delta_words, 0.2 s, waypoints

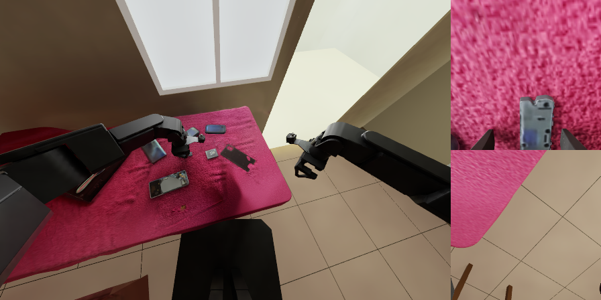R 297 451 216, 0 100 0, 61 0 79, 99. L -183 549 324, 0 100 0, 17 0 -99, 46. Base. Camera 563, 1 85 53, 100 -1 0

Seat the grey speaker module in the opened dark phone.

R right 0 tipaway 0 L right 1 tipaway 0 close 34 B500500500
